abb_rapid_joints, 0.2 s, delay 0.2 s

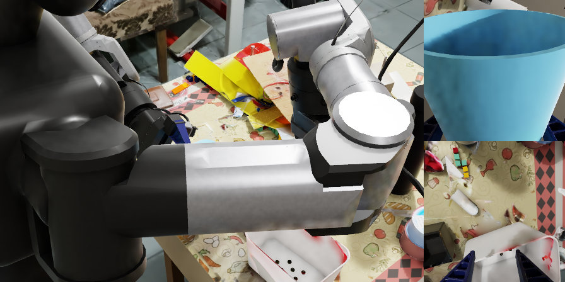R joints -87 -53 67 -95 -80 97 -22, 412 -189 185, 13 -20 -97, -11 -98 18, 43. L joints -61 61 -107 -96 30 -47 -44, 249 10 121, 2 -98 -17, 46 -14 88, 87. Camera -103 -550 875, 42 56 -71, 80 -60 0
T_ROB_R: MoveAbsJ [-86.9,-52.7,67.2,-95.1,-79.9,96.7,-21.9], vmax, fine, tool0;
T_ROB_R: g_MoveTo 43.3;
T_ROB_L: MoveAbsJ [-60.9,60.9,-106.9,-95.5,30.1,-47.2,-43.8], vmax, fine, tool0;
T_ROB_L: g_MoveTo 87.1;

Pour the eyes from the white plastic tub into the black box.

T_ROB_R: MoveAbsJ [-90.5,-56.0,73.2,-102.9,-80.3,96.5,-0.1], vmax, fine, tool0;
T_ROB_R: g_MoveTo 44.1;
T_ROB_L: MoveAbsJ [-58.2,58.4,-103.0,-88.2,24.7,-52.5,-56.4], vmax, fine, tool0;
T_ROB_L: g_MoveTo 74.5;
